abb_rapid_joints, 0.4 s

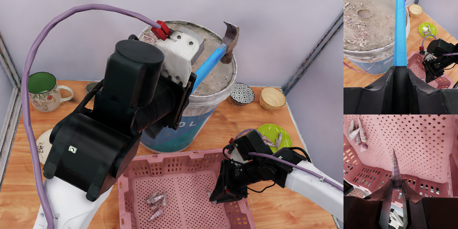R joints 29 88 64 -49 -21 45, 225 -85 120, 7 44 -89, -21 -87 -45, 14. L joints -30 91 132 -60 13 -1, 312 78 479, 68 -66 -32, -67 -73 10, 21. Camera 6 193 867, 56 -19 -81, -10 -98 16
T_ROB_R: MoveAbsJ [29.3,88.2,64.4,-48.7,-20.5,45.0], vmax, fine, tool0;
T_ROB_R: g_MoveTo 14.1;
T_ROB_L: MoveAbsJ [-30.1,90.9,132.2,-60.2,13.3,-0.9], vmax, fine, tool0;
T_ROB_L: g_MoveTo 20.7;

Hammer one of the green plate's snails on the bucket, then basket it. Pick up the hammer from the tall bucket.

T_ROB_R: MoveAbsJ [32.6,94.2,67.3,-41.5,-15.9,40.4], vmax, fine, tool0;
T_ROB_R: g_MoveTo 33.7;
T_ROB_L: MoveAbsJ [-30.1,90.9,132.4,-60.2,13.3,-0.9], vmax, fine, tool0;
T_ROB_L: g_MoveTo 0.0;
